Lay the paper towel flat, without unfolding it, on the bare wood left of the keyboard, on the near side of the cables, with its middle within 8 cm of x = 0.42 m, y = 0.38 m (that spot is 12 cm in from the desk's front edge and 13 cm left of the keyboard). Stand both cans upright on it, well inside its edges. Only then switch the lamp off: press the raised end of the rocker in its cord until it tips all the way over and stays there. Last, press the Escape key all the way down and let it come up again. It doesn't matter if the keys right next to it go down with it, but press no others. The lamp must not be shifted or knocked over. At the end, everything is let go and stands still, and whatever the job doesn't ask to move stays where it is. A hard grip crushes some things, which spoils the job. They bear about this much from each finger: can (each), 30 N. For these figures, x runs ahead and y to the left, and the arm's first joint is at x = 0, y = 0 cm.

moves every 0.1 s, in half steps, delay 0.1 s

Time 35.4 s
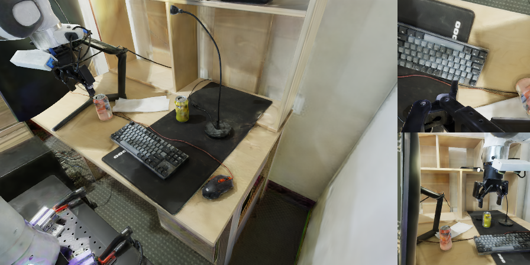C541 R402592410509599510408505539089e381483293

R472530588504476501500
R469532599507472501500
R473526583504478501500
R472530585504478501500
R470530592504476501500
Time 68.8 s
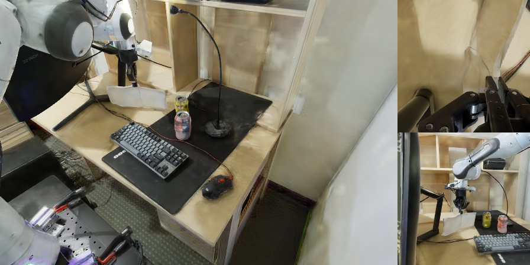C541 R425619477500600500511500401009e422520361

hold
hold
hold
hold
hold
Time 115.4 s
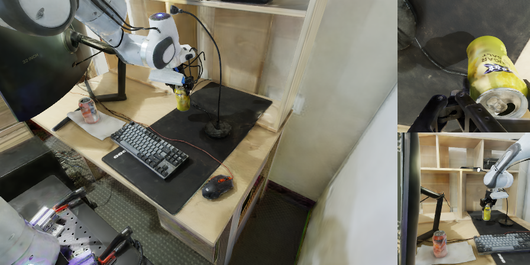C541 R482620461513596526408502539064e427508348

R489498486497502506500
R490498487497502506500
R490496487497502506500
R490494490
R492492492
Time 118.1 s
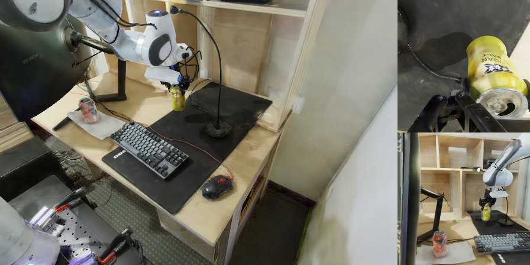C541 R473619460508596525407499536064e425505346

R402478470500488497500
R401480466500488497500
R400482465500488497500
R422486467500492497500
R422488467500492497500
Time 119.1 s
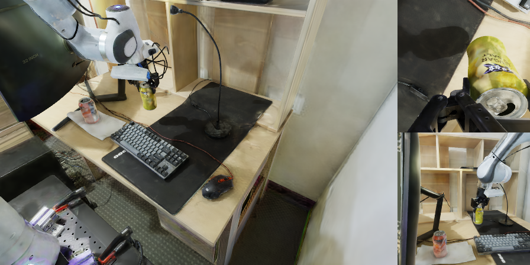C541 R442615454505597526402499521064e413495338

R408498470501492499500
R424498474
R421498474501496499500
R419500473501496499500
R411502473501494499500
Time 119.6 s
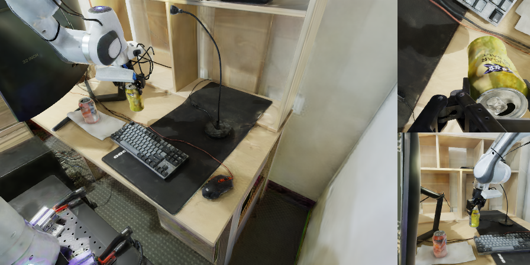C541 R428615452503597526401499514064e409493336

R426502477
R424504477503496497500
R422506476503496497500
R412510474503494497500
R428508476
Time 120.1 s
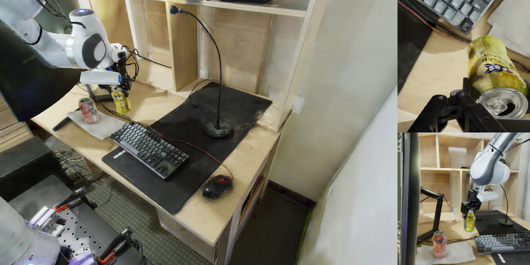C541 R412617449500597526400499506064e405491335

R426508477501496496500
R425508476501496496500
R417508476501494496500
R417526476503494497500
R425538479503494497500
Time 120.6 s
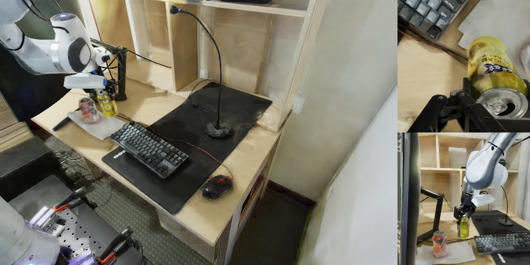C541 R396620446499597526400499500064e401491335

R449536483
R473546490
R492552497
R501554501
R501546504
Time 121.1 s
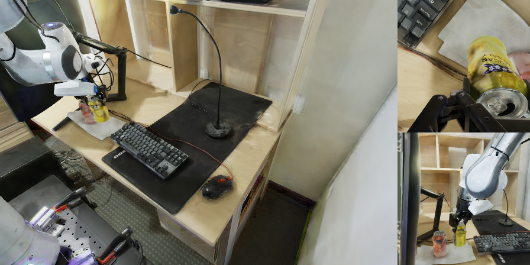C541 R390626444499596526400500497064e400492337

R499540504
R497534506
R496530507
R496526507
R496526507
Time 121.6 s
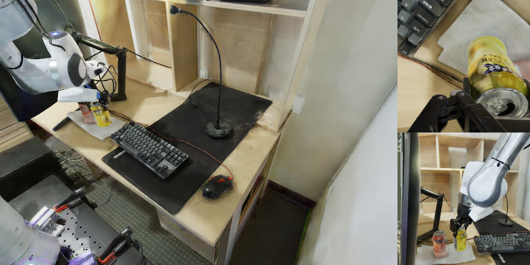C541 R390631443499597526400500497064e401494340

R497526508
R497528508
R497526508
R497522508
R496516510
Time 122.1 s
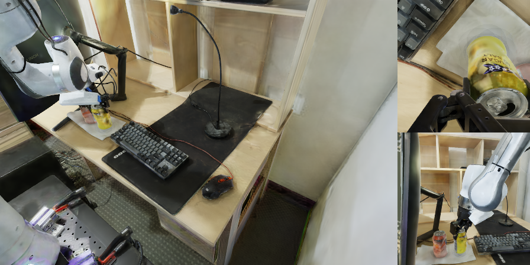C541 R390634443499597526400500497064e401495342

R496512510
R497510511
R497508511501504499525
R497508508501504499525
R499506507500502500522
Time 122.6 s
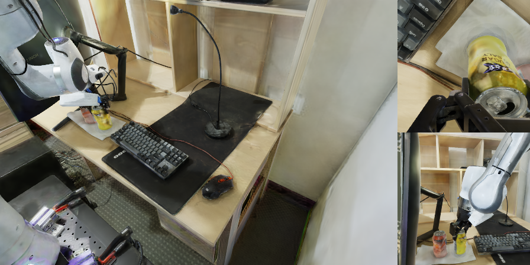C541 R390635444500596527400500498076e401496343

R499504504500502500513
hold
hold
hold
hold
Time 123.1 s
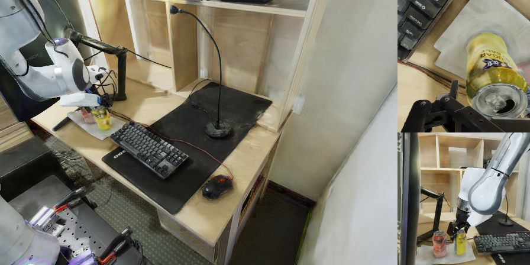C541 R390636444500596527400500499088e401496344

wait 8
R500478492
R500458486
R506420477
R513388465499498499500
R545398469494490494500
R572420476492484489500
R591448489490480487500
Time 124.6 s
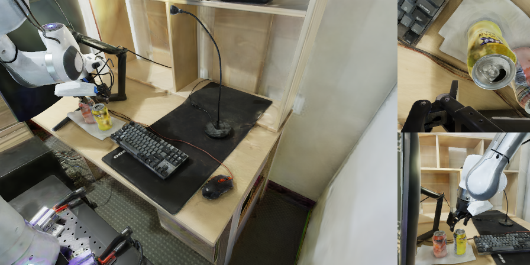C541 R393621445501596528400502497088e400492336

R596478503490478487500
R593494517489476489500
R590502528489476489500
R569508527490480493500
R571514531490480493500
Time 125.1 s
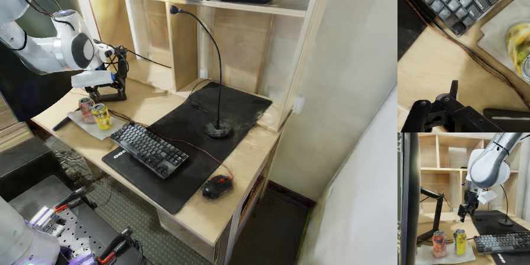C541 R408617446506597525401509488088e402490333

R576516534489478492500
R588516540489476489500
R572512535492480492500
R576512537492480492500
R579514537489478492500
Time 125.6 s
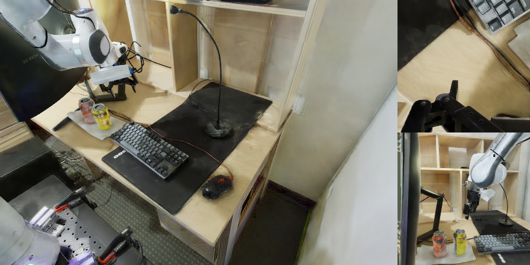C541 R422618452510597522404515478088e407494338

R588512540489476489500
R572512535490480493500
R576512537492480492500
R579512537492480492500
R589512541490476490500
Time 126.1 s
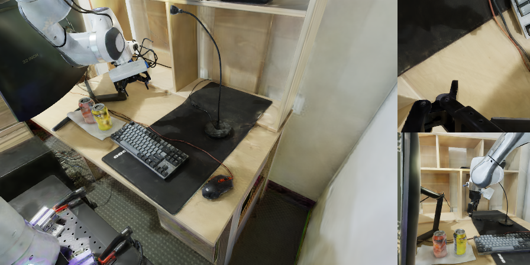C541 R435618457514597520408520467088e412498343

R574512534490480493500
R576514537490480493500
R579514540490480493500
R589514544490478490500
R574514537492482494500
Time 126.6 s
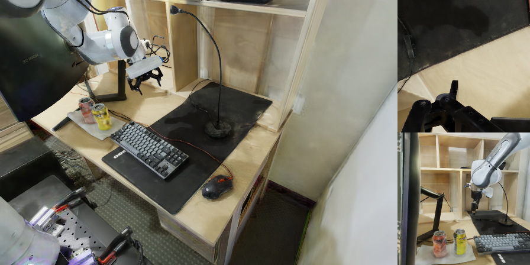C541 R450619464520596518414525456088e417504348

R575520538493484496500
R578526541493484496500
R586530547493484496500
R571528540493486496500
R571534542494490497500
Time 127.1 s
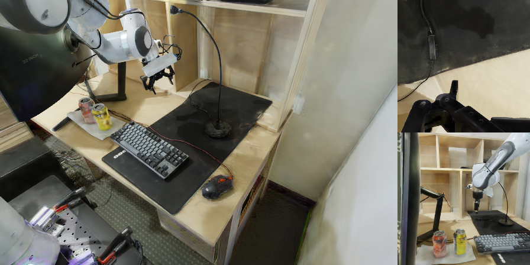C541 R463622470523596517418528450088e422511354

R573542545494492500500
R579546551496492501500
R568540542496492501500
R568546545497494503500
R568548545497494503500
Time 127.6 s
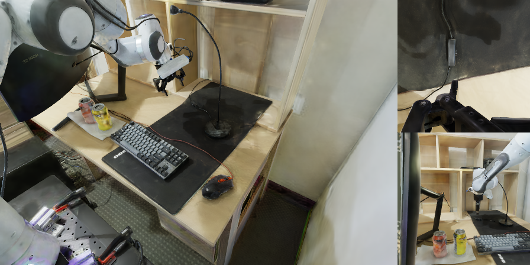C541 R474628476524596516420529447088e427522360

R569548547
R557542540
R549542535
R541538530
R535534527
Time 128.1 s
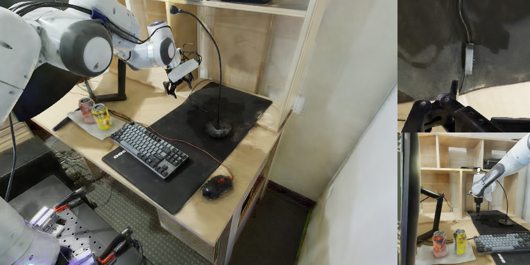C541 R483634481525596515420529447088e430533364

R531530523
R525526520
R517520517
R513518516
R510518513
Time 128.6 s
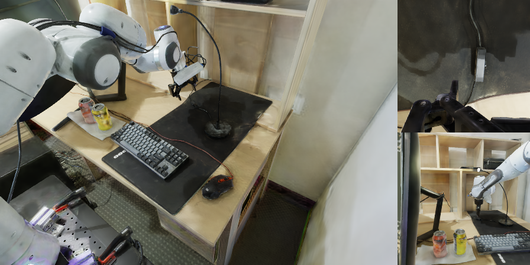C541 R488639484525596515421529447088e432541367

R508520511
R510522510
R508520508
R507514507
R504510504
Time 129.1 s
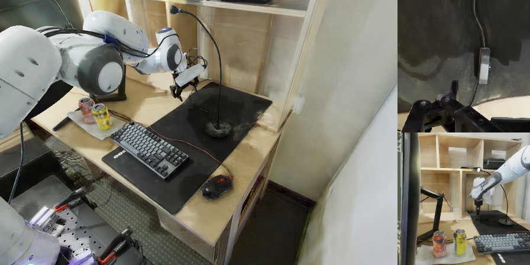C541 R489641485525596515421529447088e432545368

R503506503
R501504501
R501504501
R500506503
R499506501
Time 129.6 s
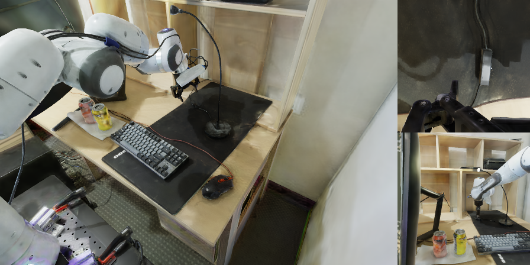C541 R489641485524596515421528446088e432547368

R497504503
hold
hold
hold
hold
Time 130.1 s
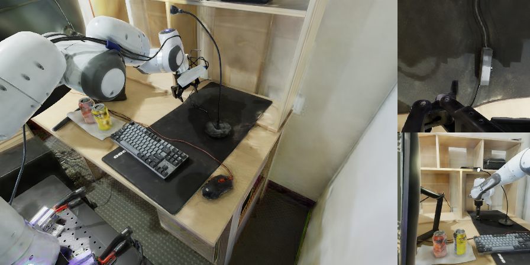C541 R489642486523596515421527445088e432548368

hold
hold
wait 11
R504510501500502500460
R510522507500502500460
R511532511500502500460
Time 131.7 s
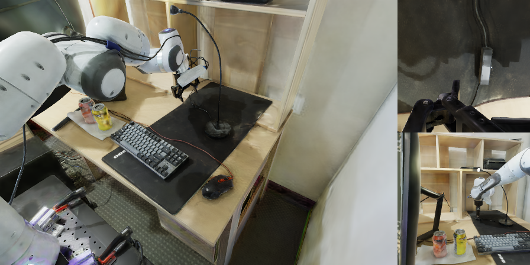C541 R489642486522596515421527445075e432549368

R514538517501502499464
R513532518501502499474
R508530520503500497484
R506524520503500497494
R506522520
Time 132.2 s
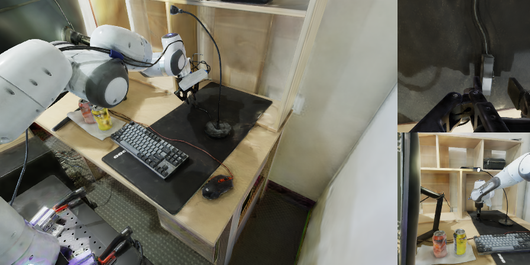C541 R491647486522597514420526447039e433554369

R506522520
R506522520
R506522520
R504518518
R503512517
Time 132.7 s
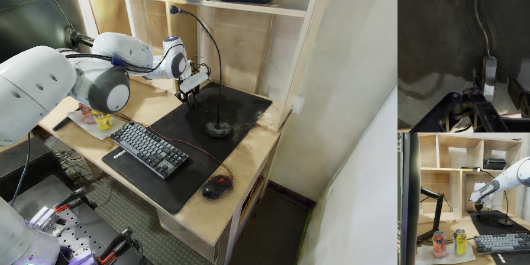C541 R492651486522596514419526447040e432559370

R501508516
R501504513
R500502511
R500502511
R499504510
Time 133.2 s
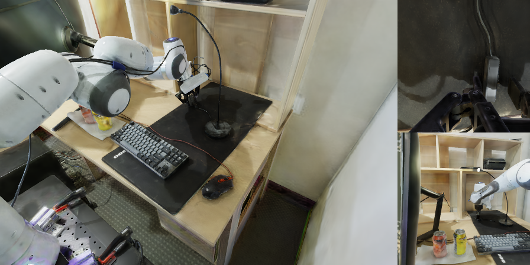C541 R492651487522596515420527447040e432561370

R501502507
R504502504
R506500500
R504498499
R503498497
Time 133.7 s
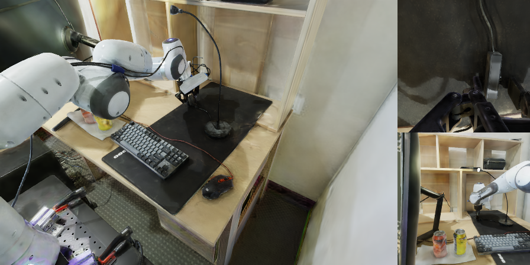C541 R492652489523596515420528446040e431563371

hold
hold
hold
R499500499499500501460
R499500499499500501460
R499498499500500500463
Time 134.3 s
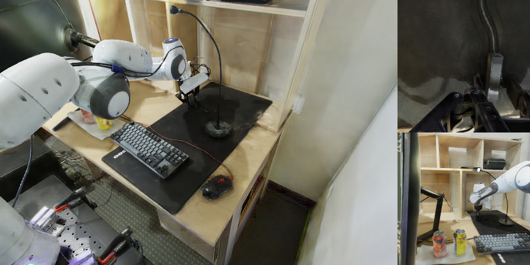C541 R492652488523596515420528446032e431563371

R499500501500500500473
R499500501500500500482
R499500501500500500484
R500500500500500500484
R500500500500500500484
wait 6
R500500500500500500524
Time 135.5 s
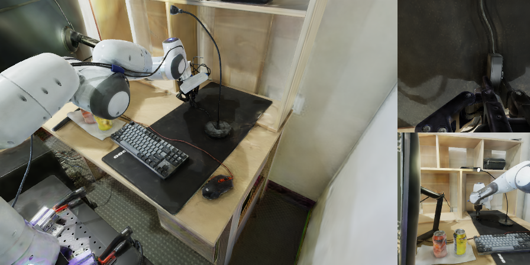C541 R492651488523596515420527446016e431563371

R500500500500500500524
R500500500500500500524
R500500500500500500515
R500500500500500500506
hold
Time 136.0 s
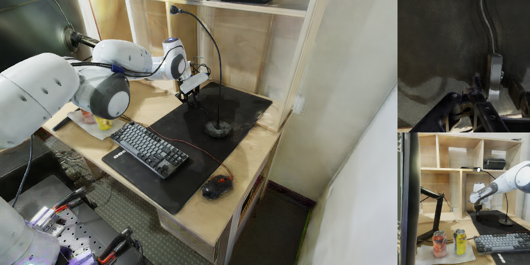C541 R492651488523596515420527446040e431562371

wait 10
R496482496
R490462493
R467434479
R446410463
R428412445
R418422426
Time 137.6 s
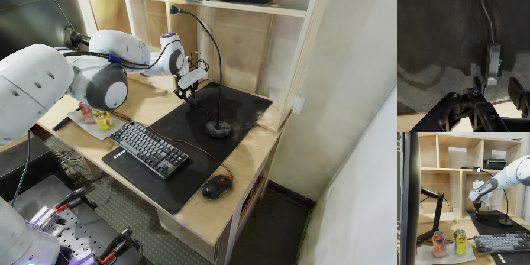C541 R487643489523596517421528446040e430553370

R414436411
R432460418
R431474414496502504460
R427482412496502507460
R417484411496504507463
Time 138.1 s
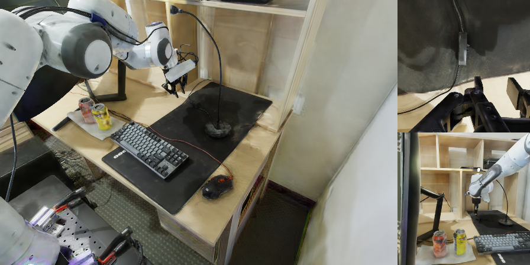C541 R475635481521597514421526444027e428532365

R435484426497504506473
R431486425496504507482
R427488424497504508492
R415492418496504510500
R432494429499506510500
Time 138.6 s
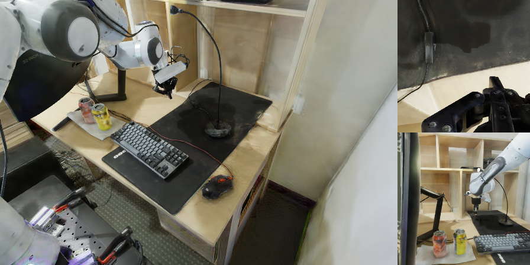C541 R463634472517598510420520443000e426522360

R428492428497506511500
R427492426497506511500
R417492422496506513500
R434492433497506508500
R431492431497506508500
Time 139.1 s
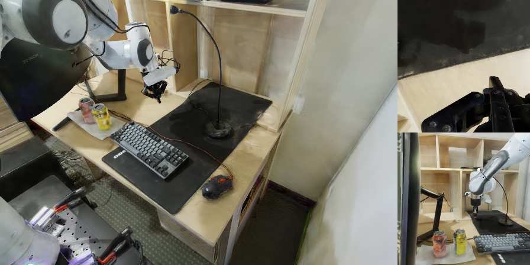C541 R452635465512599506420513442000e424516357

R427492426497506511500
R417492419496506513500
R435492432497506508500
R435492429497506508500
R434496431497506508500
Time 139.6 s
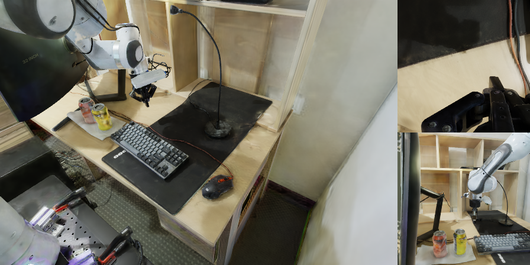C541 R439635457506600502419506441000e421510353

R432498429497506508500
R446496438499506507500
R455500443501506504500
R463504449501508501500
R468506453501508501500
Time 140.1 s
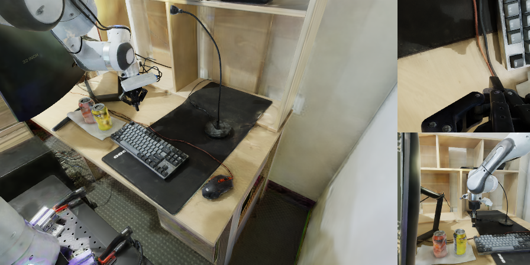C541 R429636450501600499419501441000e419507351

R470506456501508501500
R473504462501506501500
R480500466503506500500
R483500469503508500500
R483500469503508500500
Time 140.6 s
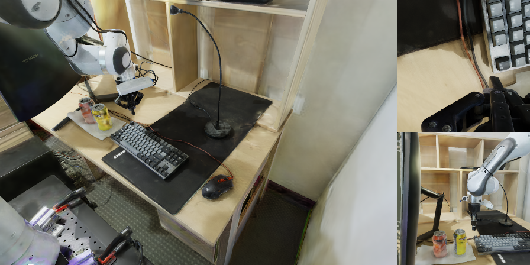C541 R425638447500600498419499441000e418506350

R483502469503508500500
R480502469503506500500
R483498472503506500500
R487496473503506500500
R492492477504508499500
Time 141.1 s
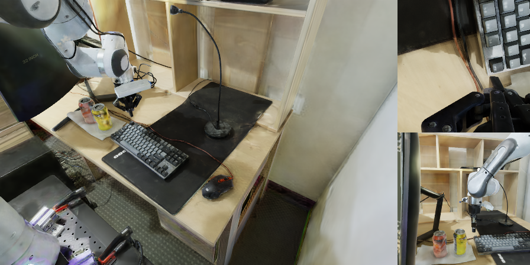C541 R423640445499600498419499441000e418505350

R493492479504508499500
R494492477503508497500
R494492477501506499500
R494494477
R497496480
